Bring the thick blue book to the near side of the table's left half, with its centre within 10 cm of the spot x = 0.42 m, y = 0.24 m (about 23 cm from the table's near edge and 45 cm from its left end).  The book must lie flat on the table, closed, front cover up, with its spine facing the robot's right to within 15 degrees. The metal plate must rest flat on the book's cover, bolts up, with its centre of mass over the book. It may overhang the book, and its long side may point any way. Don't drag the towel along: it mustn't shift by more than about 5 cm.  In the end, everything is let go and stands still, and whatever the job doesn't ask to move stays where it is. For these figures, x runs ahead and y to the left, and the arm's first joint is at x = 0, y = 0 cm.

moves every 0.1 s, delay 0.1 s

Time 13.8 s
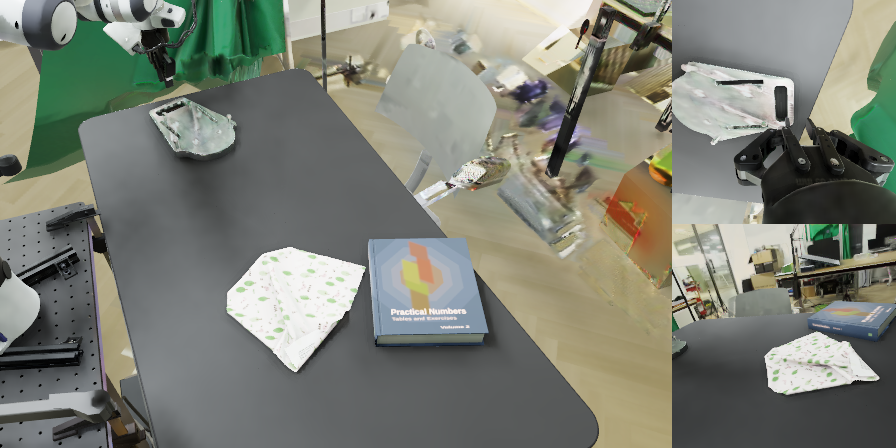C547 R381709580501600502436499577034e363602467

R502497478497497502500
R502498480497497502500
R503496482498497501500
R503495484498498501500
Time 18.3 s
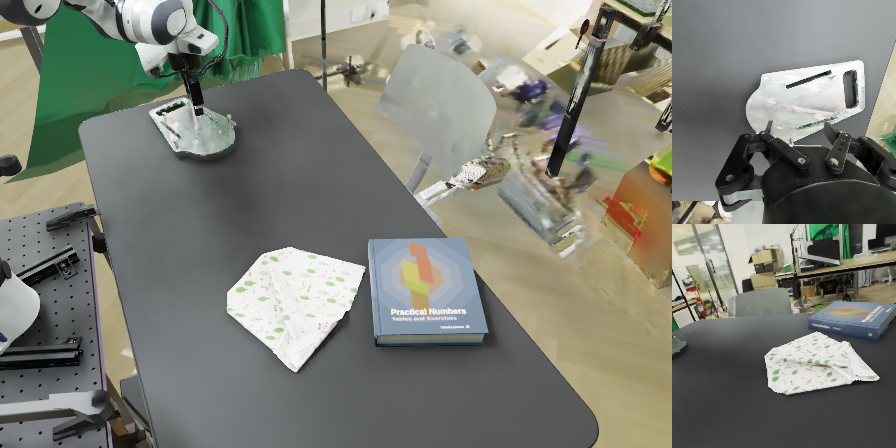C547 R409709547502600497463503593088e371583451

R516495462502510499500
R516495461502510499500
R517495460502511499500
R520496457501512498500
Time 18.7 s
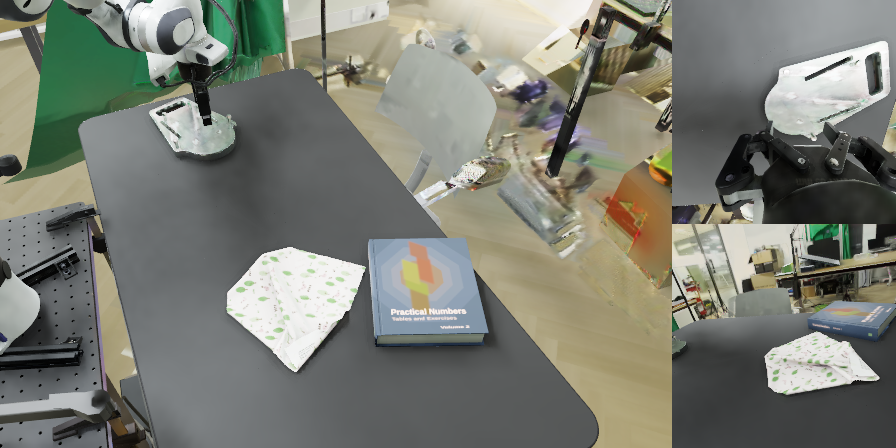C547 R417710537503600498473503596088e372580447

R515496463501510499500
R515496463502510499500
R516496462502511499500
R519496458502512498500
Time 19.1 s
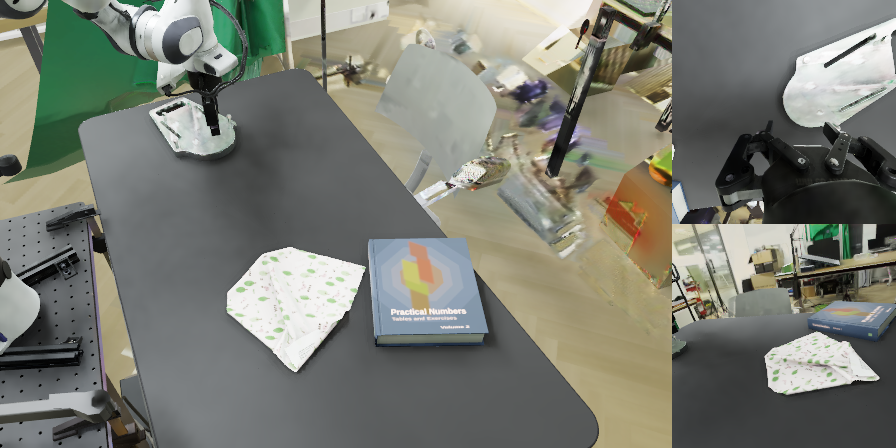C547 R424710528503600497483503598088e373578444

R514496464502510499500
R515496463502510499500
R516496463502511499500
R519496459502512498500
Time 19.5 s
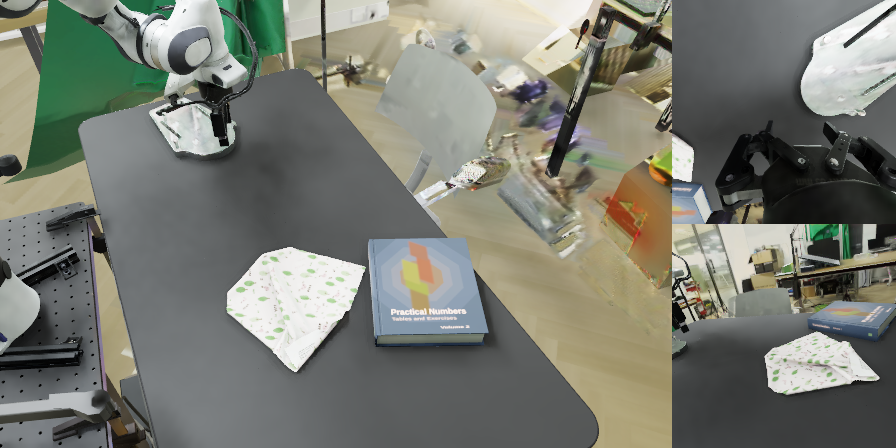C547 R432710519504600497494503600088e374576441

R514496466502510499500
R514496465502510499500
R515496464502510499500
R518496461502512498500
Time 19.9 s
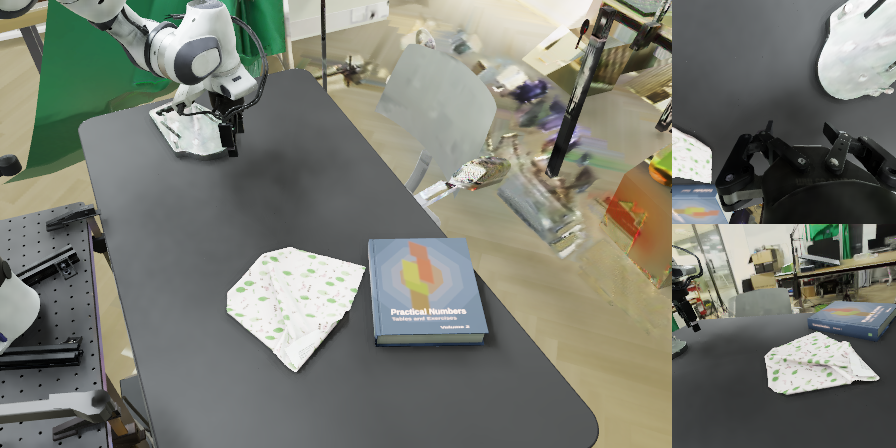C547 R440710509505600497505503600088e375574438

R513496467502509498500
R514497466503510498500
R515497466503511499500
R518497462503512499500
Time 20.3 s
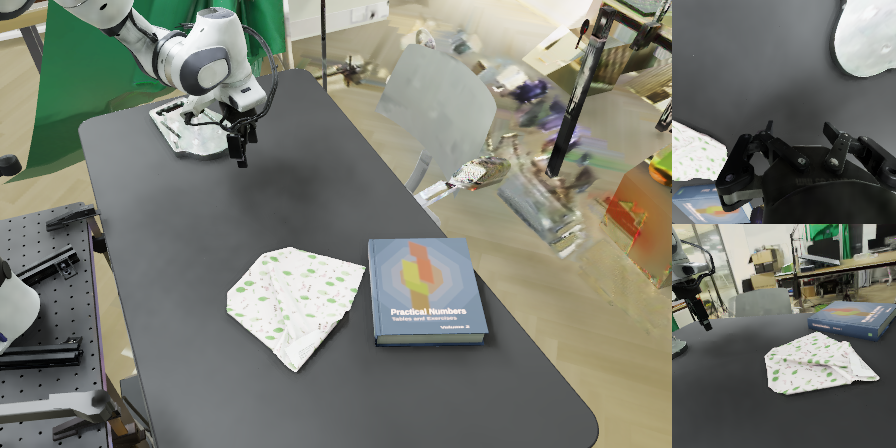C547 R448711499506600497517502599088e377573435

R513497468502509499500
R514497467502510499500
R515497467502510498500
R518497464502512498500
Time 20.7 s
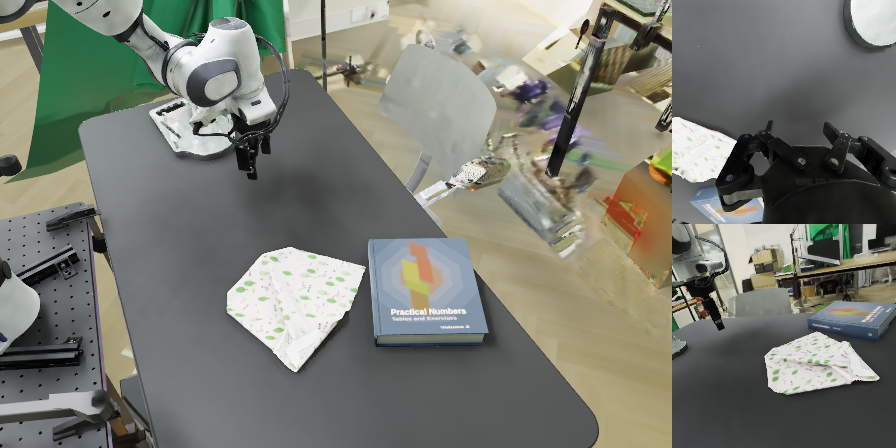C547 R455711490506600497526501597088e379573432

R513497469502509498500
R514497468503510499500
R515498467503511499500
R518498464503512499500
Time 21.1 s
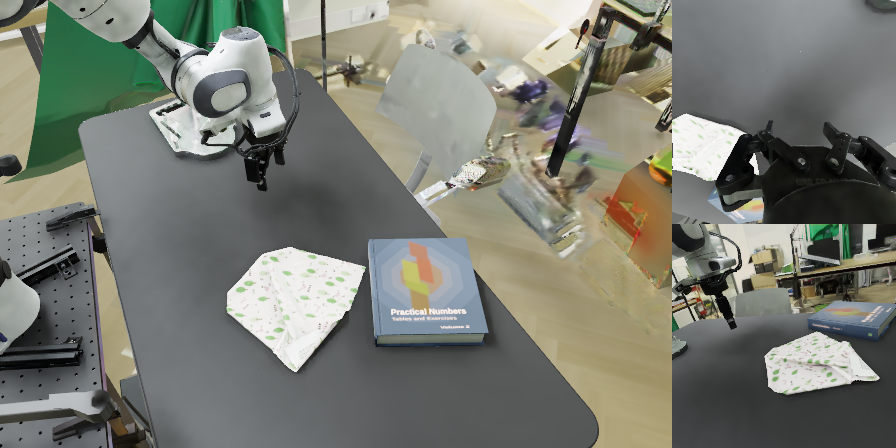C547 R463711480507600497536500593088e381573430

R514499470502509498500
R515500470502509498500
R516501470502510498500
R520502467502512499500
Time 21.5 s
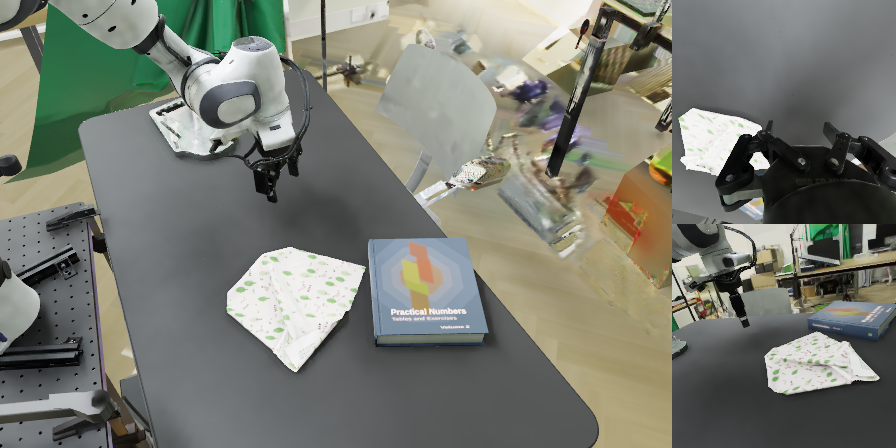C547 R470710471508600497546498589088e383573427

R516503472502510499500
R519503472502510499500
R522504472502510498500
R526505469502512498500
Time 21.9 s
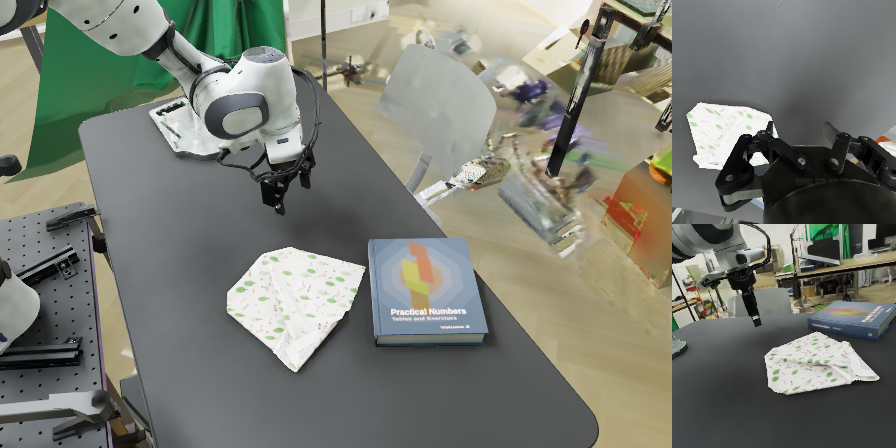C547 R476710461509600497555497583088e385573425

R522505475502509498500
R524506474502510498500
R525505474502510498500
R529505470502512498500
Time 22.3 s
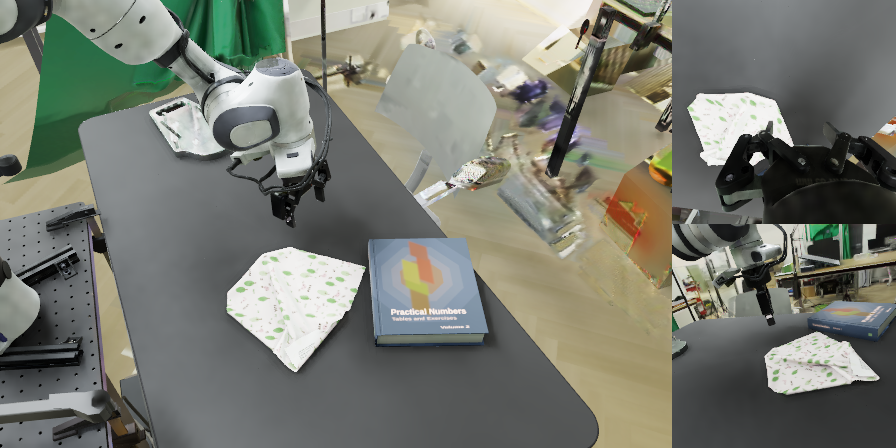C547 R483710451510599498564496577088e388574423

R523505476502510498500
R524506474502510499500
R525506473502510499500
R529506469502512499500
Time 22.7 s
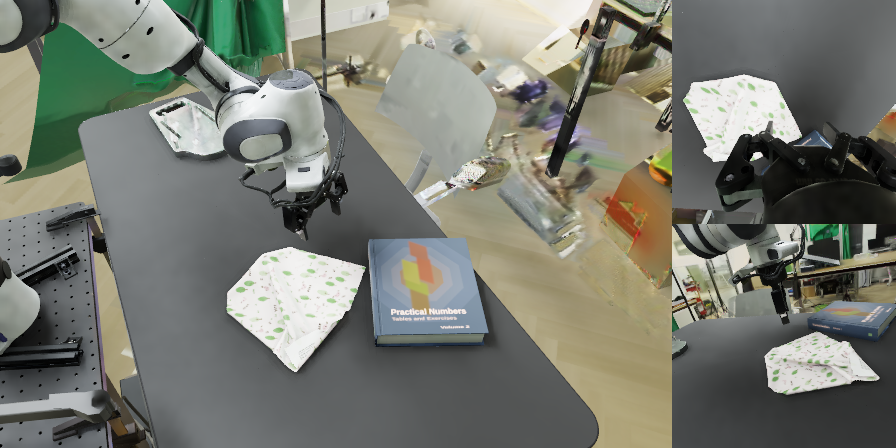C547 R491711442511599498572494570088e391576421

R523506474502510499500
R524506473502510499500
R524506473502511500500
R528506469502512500500
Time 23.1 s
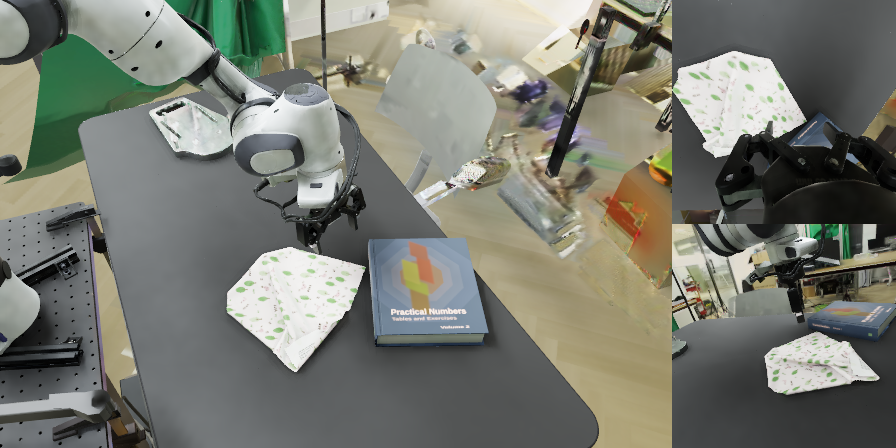C547 R499711433513599498578491561088e395579419

R522506475502510500500
R523506473502510500500
R524507472502511501500
R526507469502512501500
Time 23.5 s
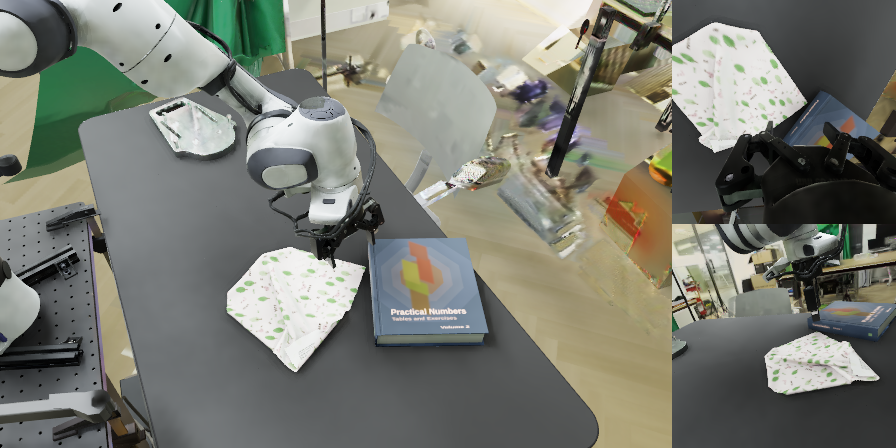C547 R507711424515599498584488553088e399582416

R522506474502510501500
R523507473502510501500
R525507472502511501500
R528507468502512500500
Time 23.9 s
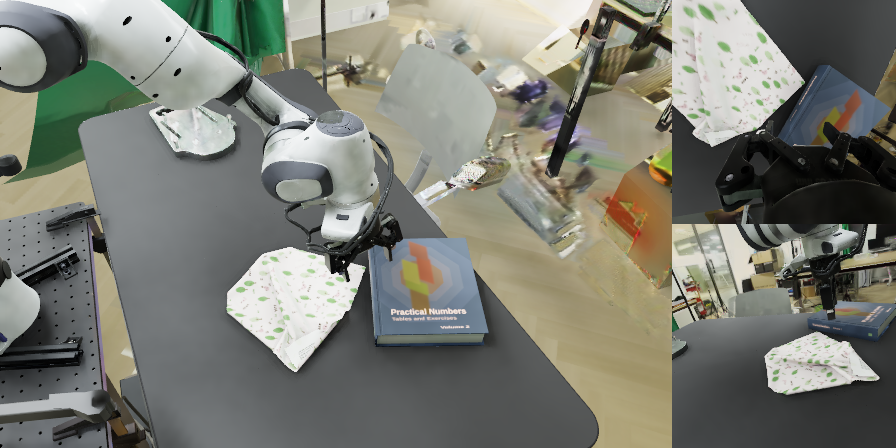C547 R514711415515599498589487543088e403586414

R523507474502510501500
R524508472502510501500
R525508471503511501500
R529508467503513500500
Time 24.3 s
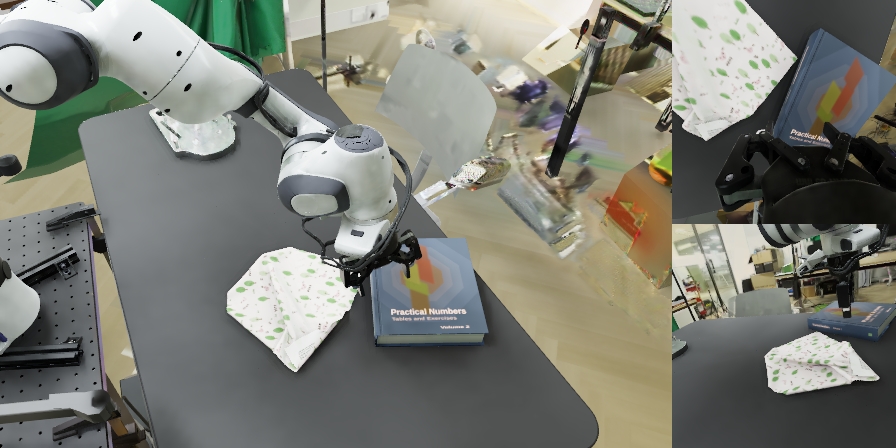C547 R521712406516599498593486534088e407591411

R524508473502510500500
R525508471502511500500
R526508471503511501500
R529508468503512501500
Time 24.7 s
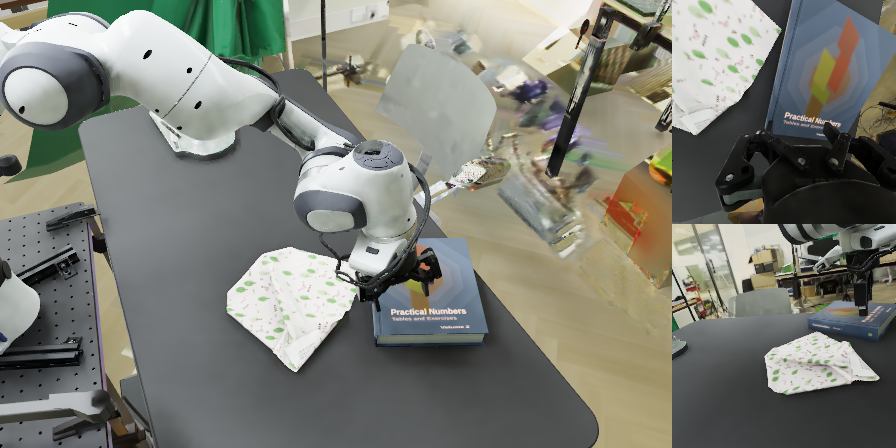C547 R529712397517599498596484524088e411596408

R525508472503510500500
R523509473502510500500
R520509478502509500500
R518508481502508501500
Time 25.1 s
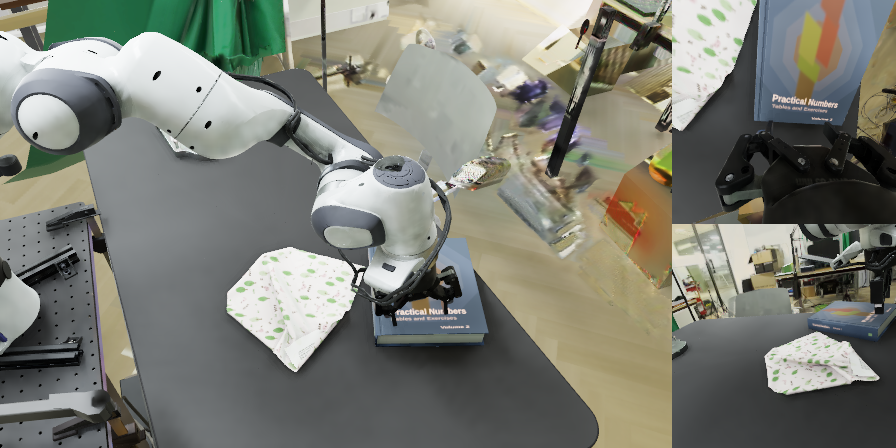C547 R536712388518598498598483514088e414603404

R515508483502507501500
R513507485502506501500
R510507486502505501500
R508507488502505501500
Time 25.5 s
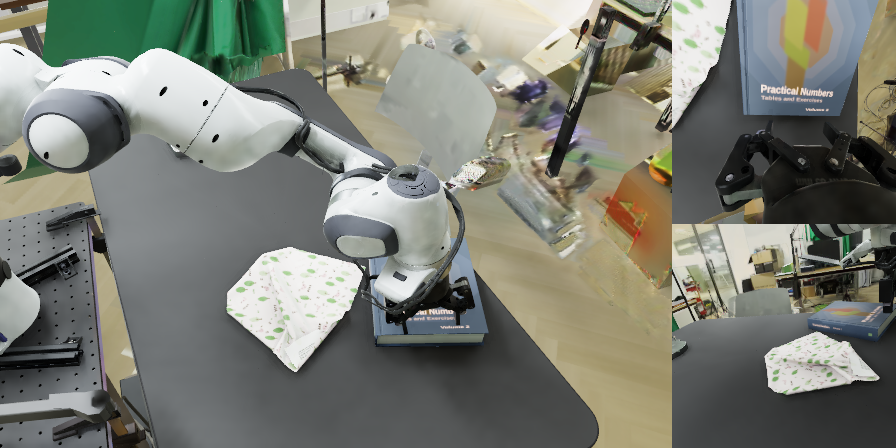C547 R541713384518598498598482508088e417609401

R507507488502505501500
R506506488502505501500
R506506488502504501500
R504506490501504501500
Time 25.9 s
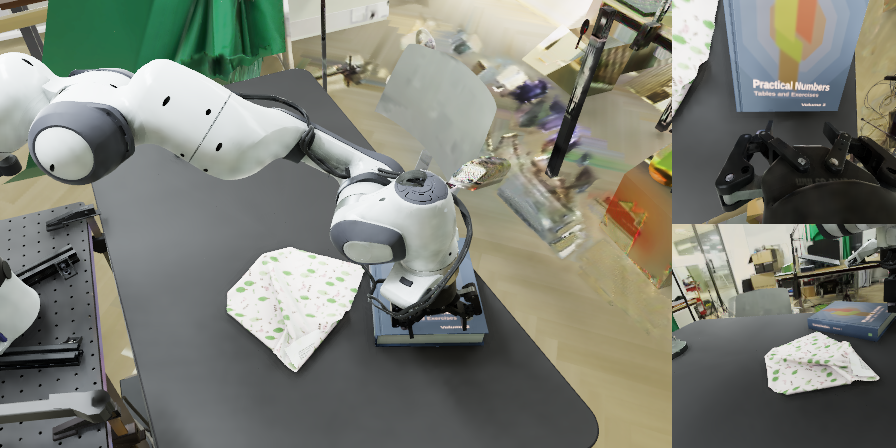C547 R543713382518598498598482505088e418612400

R502506492501503501500
R500506494501503501500
R499506495
R498506494
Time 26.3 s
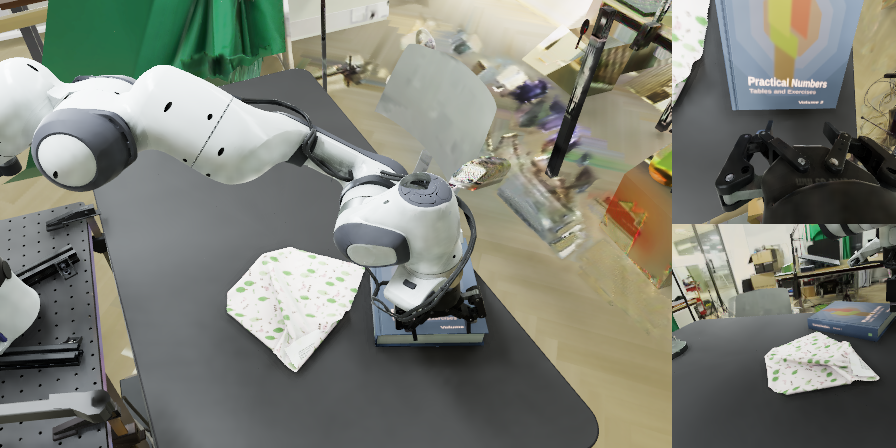C547 R544713381519598498598482504088e418613399

R497506494
R498505495
R499503497
hold
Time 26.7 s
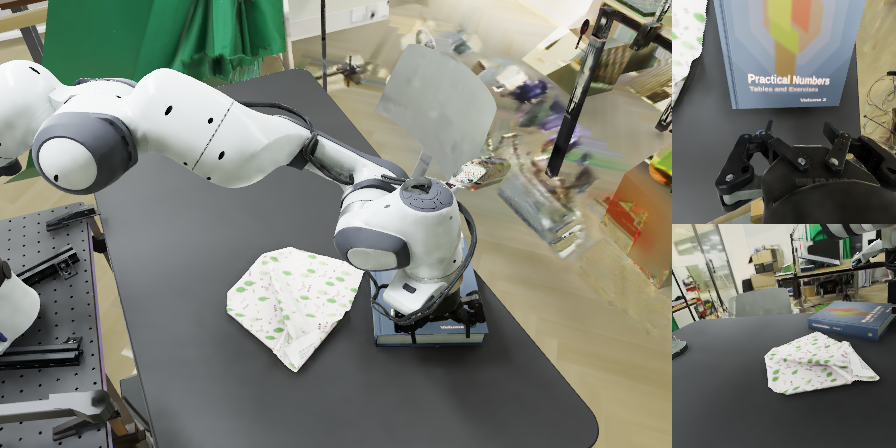C547 R544714380517598498598483502088e419614399

R500500502
R500500503
R499500502
hold
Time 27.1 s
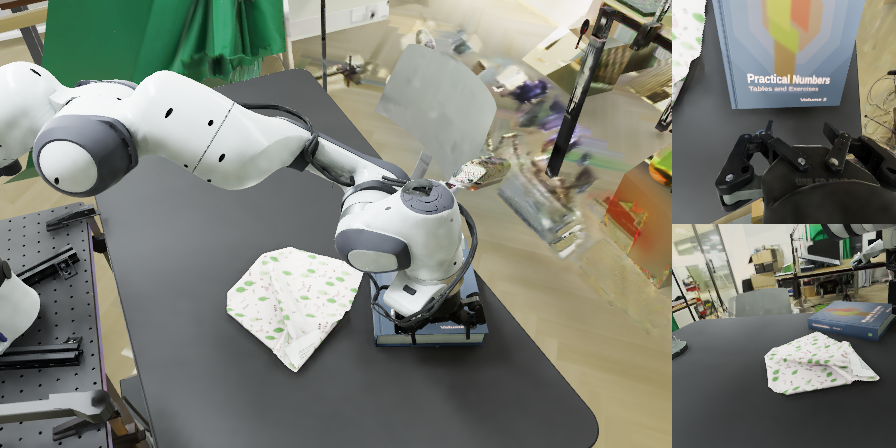C547 R544715380517598498598483502088e419615398

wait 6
R501512494
R502525488498500500500
R502536488
R504544491
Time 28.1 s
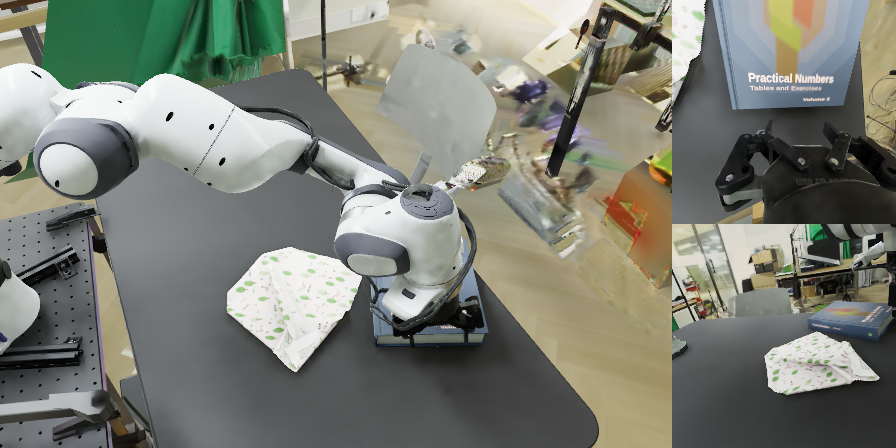C547 R542719378516599499599484501088e419617398

R508536503498499498500
R510525512498499497500
R511512519498499497500
R511503522498500497500
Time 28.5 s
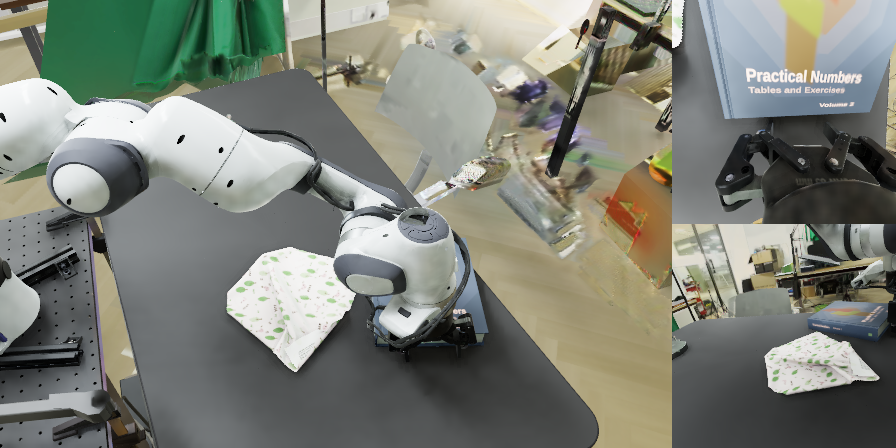C547 R542728380515599498599485501088e420622397

R512499523498498496500
R514499523497495496500
R517500527496492495500
R520501535494488494500
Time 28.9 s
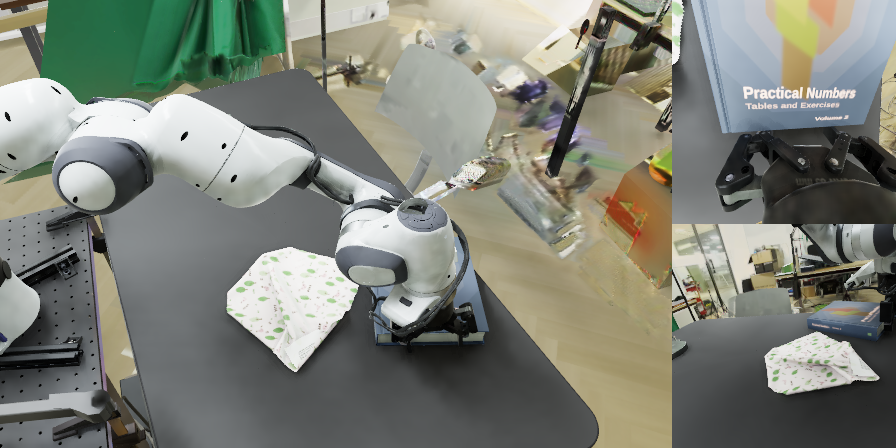C547 R544728384517599497599483503088e420624399

R522501543493485494500
R522502549492483494500
R520502550492482494500
R518502548492482494500
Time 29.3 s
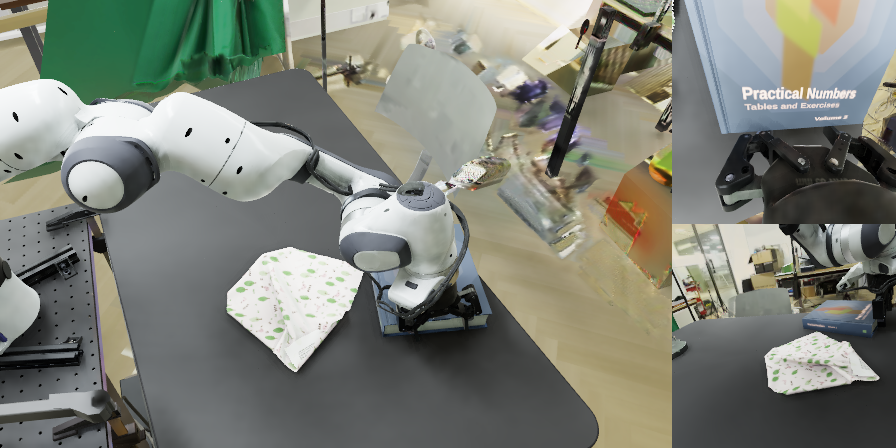C547 R548727392521598494597480514088e420626403

R515503546492483494500
R513503544492483495500
R511502544494483496500
R509502544495484497500
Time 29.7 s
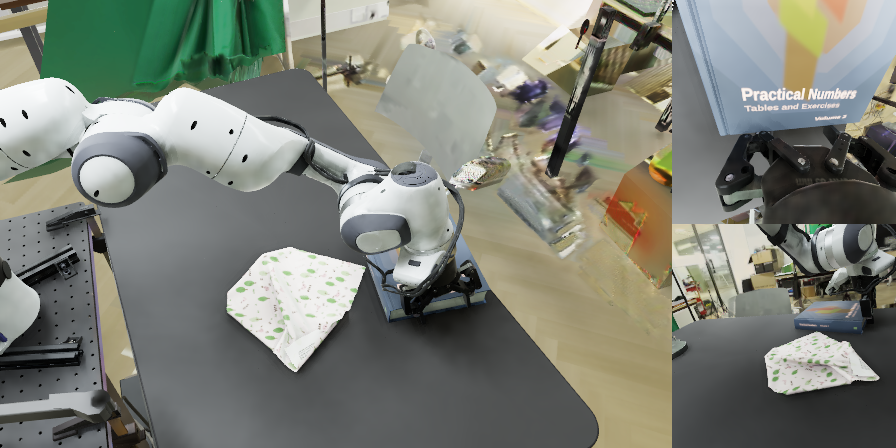C547 R551727402526596491593477528088e420628407

R507502545496484498500
R505504546497484498500
R502505548498484499500
R500506550499483499500
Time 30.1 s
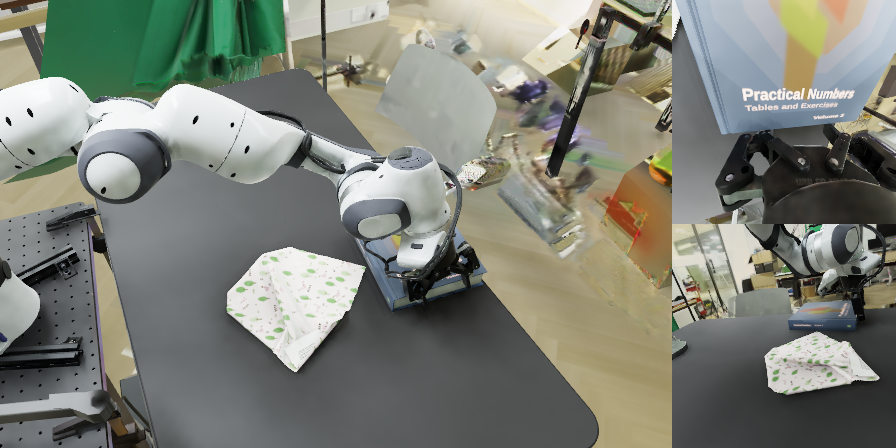C547 R553726412529595491589477539088e420630411

R498507551499483499500
R496508551499484500500
R493508551499484500500
R491508551499484500500
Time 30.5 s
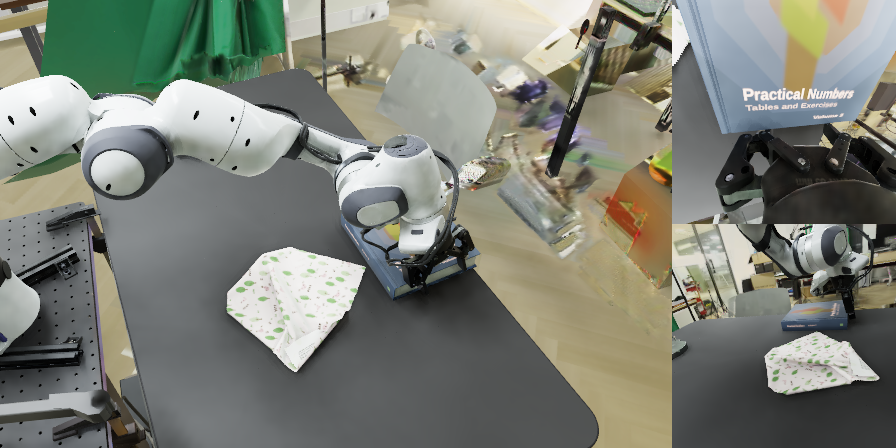C547 R553725421530595493584477548088e419630413

R489508550499484501500
R486508550499485502500
R483508549499485502500
R481508548499485503500
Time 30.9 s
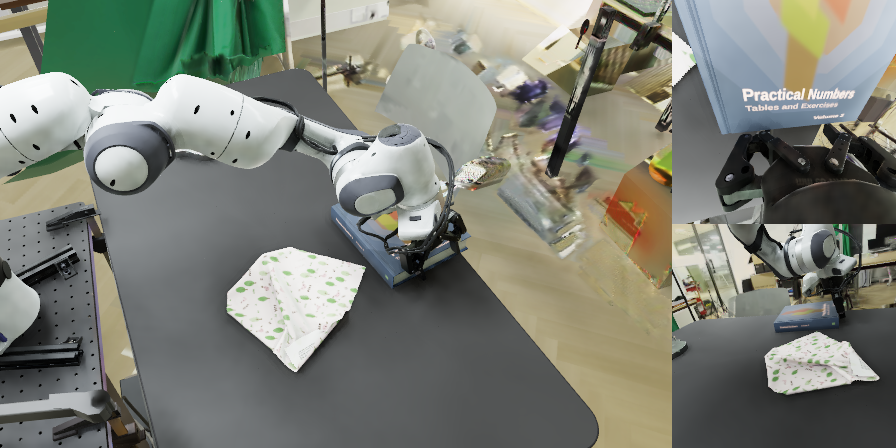C547 R552726432531595496579477557088e418630416

R478507547498485504500
R475507546497486505500
R471507545497486506500
R468507544496486507500
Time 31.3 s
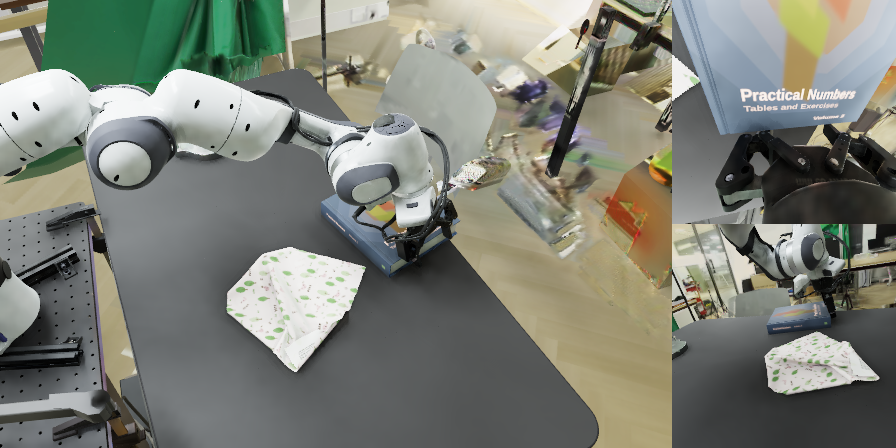C547 R550726442531595498572478566088e417630420

R464507543496486508500
R462507542496487509500
R461507539496487509500
R461507536496488509500
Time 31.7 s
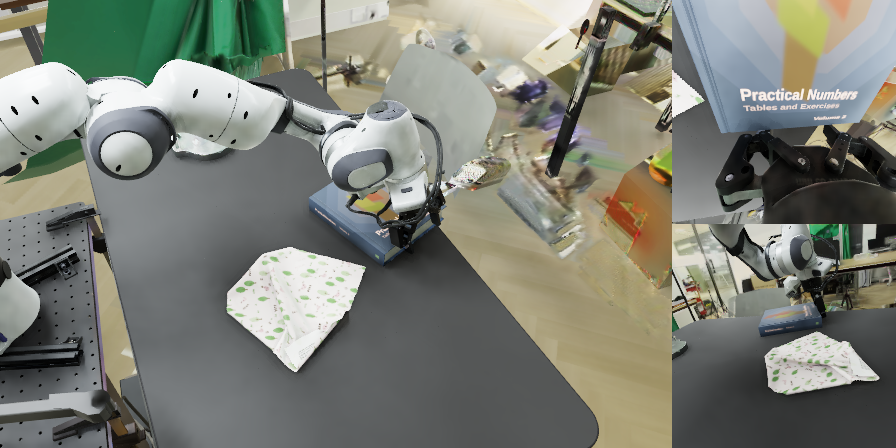C547 R545726451528596498567482572088e416629423

R463507531497489508500
R465506527498490508500
R473506518498492507500
R479506511498493506500
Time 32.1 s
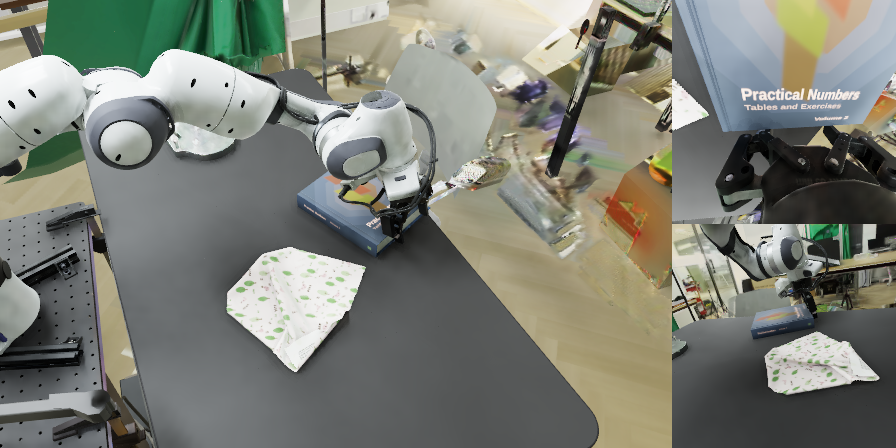C547 R540727458525597498563486576088e415627426

R487506504498494505500
R491506500498495505500
R493506499498495505500
R497505498499495504500
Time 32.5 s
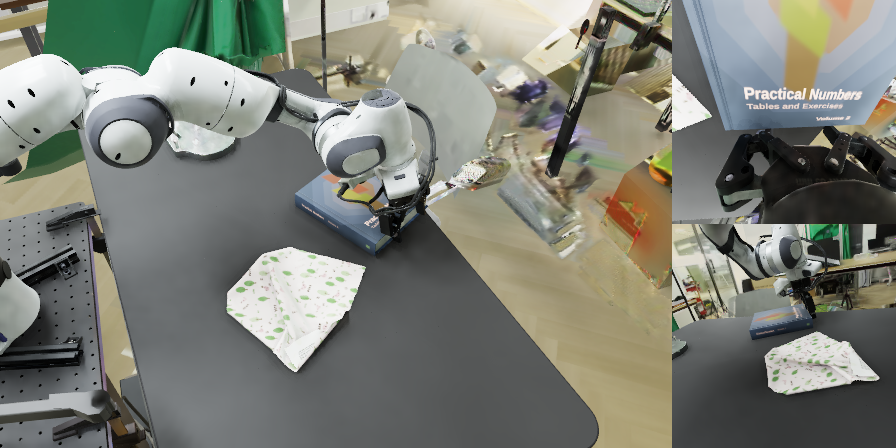C547 R539727458523597497562487577088e415626426

R501505498499495502500
R504506497499496501500
R507505496499496501500
R507505496499496501500
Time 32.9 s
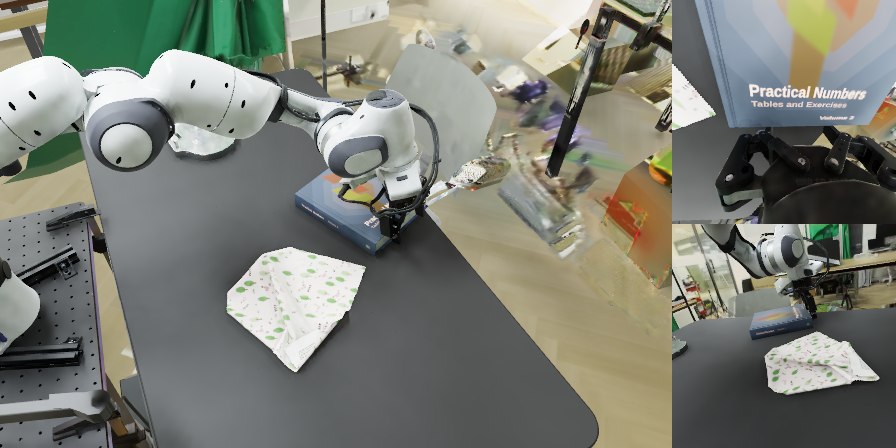C547 R539727457520598497562489578088e415627425

R506504498499496500500
R505504499499497500500
R503504501499497500500
R502503502499497500500
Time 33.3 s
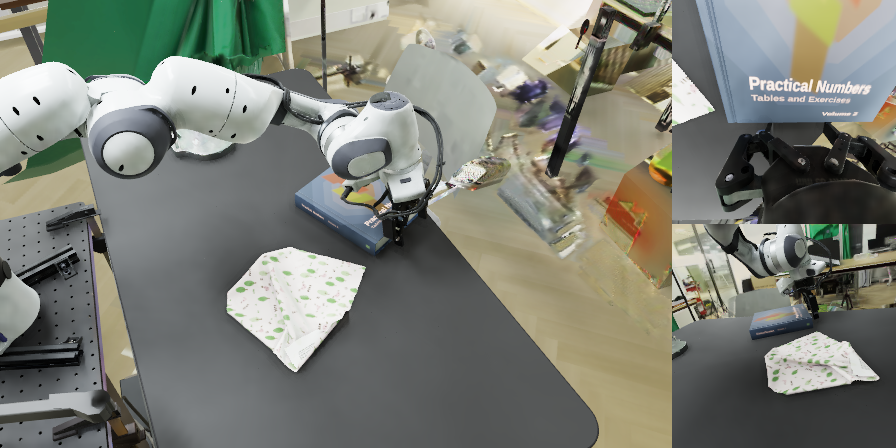C547 R540727456520598497562489578088e416630424

R502503502499497500500
R501503501
R501502500
hold
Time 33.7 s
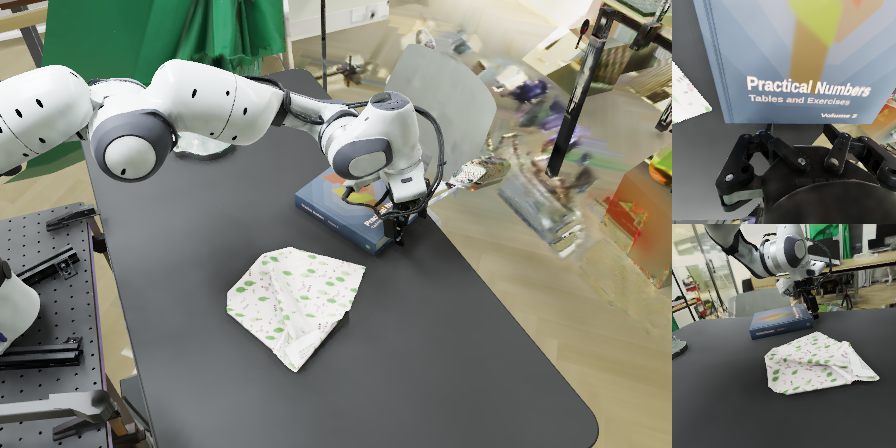C547 R540728456520598497560490579088e416631424

hold
hold
hold
hold
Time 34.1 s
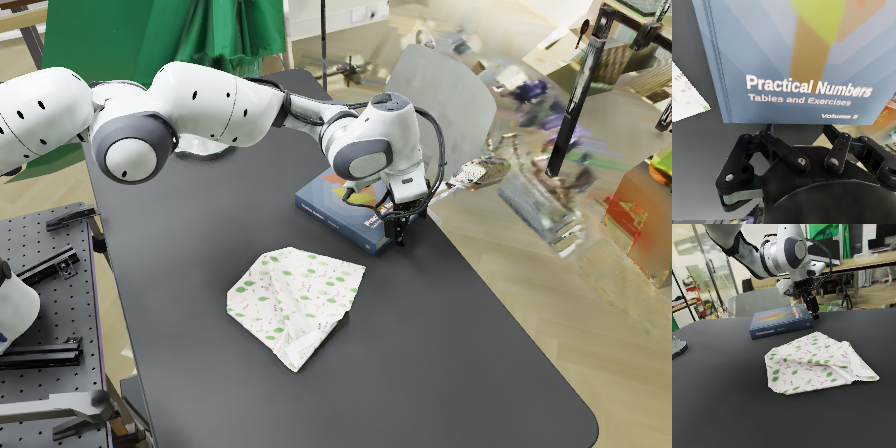C547 R541728456520598498559490580088e416632424

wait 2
R507499506503502496500
R515498512507504491500
R511498517507504491500
R501500521506505493500
R491502523505503496500
R485501525503502498500
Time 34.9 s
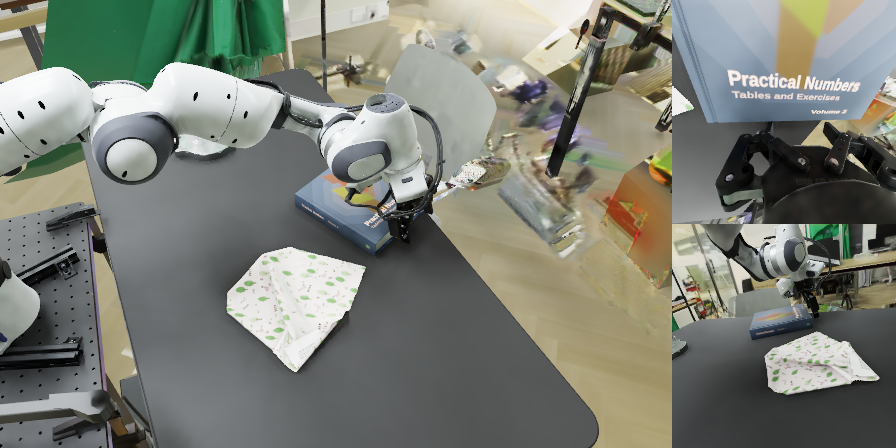C547 R544727459527596501559483579088e416632425

R482499528502498500500
R481497530501495502500
R478497536501492502500
R474499542500488503500
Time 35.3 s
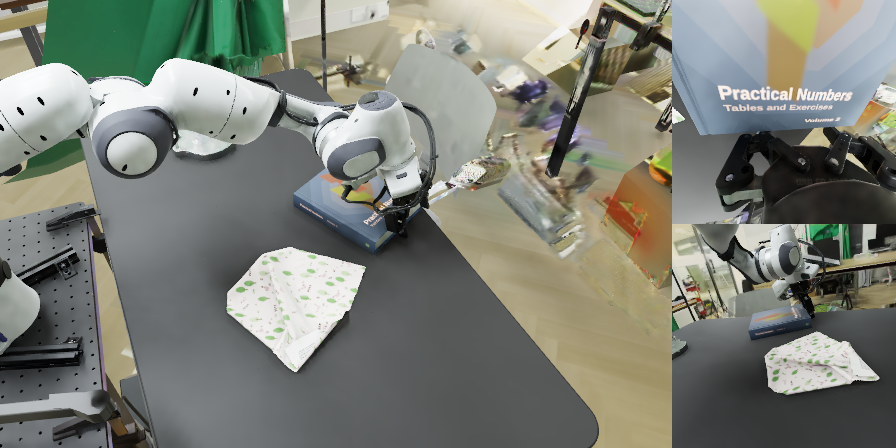C547 R543728464529596502557482580088e415631427

R471500545500486503500
R468501545499486504500
R466502543498486505500
R465502541498486505500
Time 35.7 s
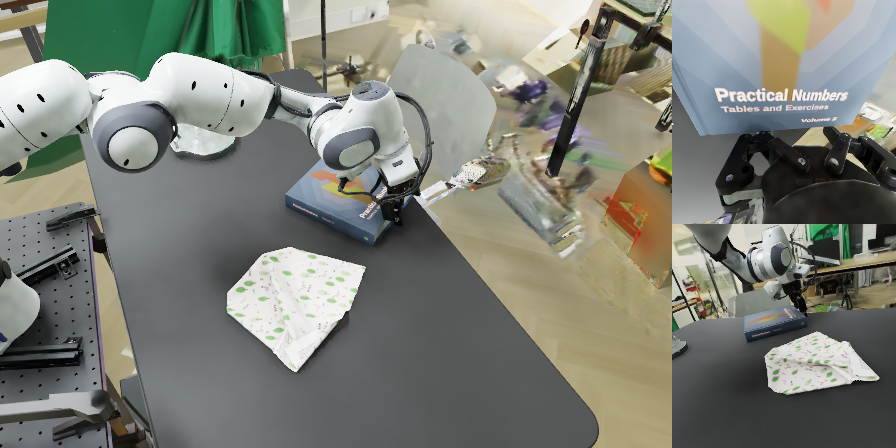C547 R539727474529596504547483587088e414631430

R463503539497486506500
R461503538496486506500
R457503538495485507500
R455504538494485507500
